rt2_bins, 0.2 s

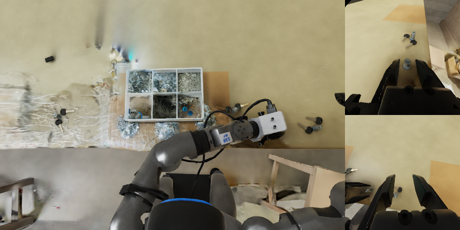R 327 -390 129, 63 11 -77, 18 -98 0, 36. L 262 -262 24, 15 -88 -45, -98 -18 2, 34. Camera 150 6 701, 21 6 -97, 1 -100 -6

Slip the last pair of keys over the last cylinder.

0 128 128 128 128 128 128 142 127 129 136 128 128 128 149
